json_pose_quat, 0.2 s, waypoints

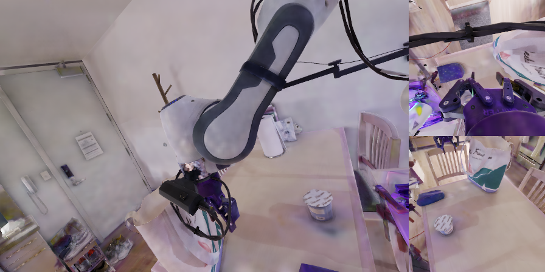R 532 220 280, 5 -2 -100, 94 -32 5, 64. Camera 266 519 620, 56 -79 -24, -81 -46 -37
{"arm": {"position": [0.532, 0.220, 0.280], "rotation": [0.021, 0.813, 0.581, 0.015], "gripper": 0.064}}

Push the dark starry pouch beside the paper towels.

{"arm": {"position": [0.445, 0.223, 0.229], "rotation": [0.039, 0.790, 0.612, -0.009], "gripper": 0.069}}
